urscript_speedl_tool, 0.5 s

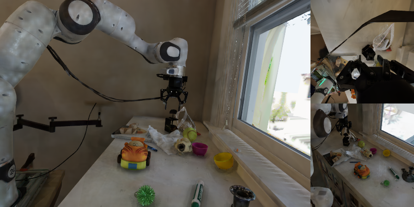R 100 146 893, -2 100 -2, 99 2 -17, 65. Camera 266, 1 14 99, 100 -8 0

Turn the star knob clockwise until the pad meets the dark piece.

speedl(in_tool([-0.001, -0.001, -0.001, 0.01, -0.02, -1.64]), a=5)
rq_move(66)
